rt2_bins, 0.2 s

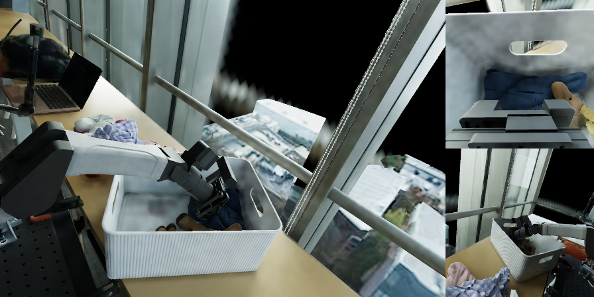R 654 -22 22, 69 -28 -66, -40 -92 -3, 29. Camera 272 -377 537, 62 62 -48, 77 -59 23

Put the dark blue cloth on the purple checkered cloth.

0 128 131 163 129 116 131 255
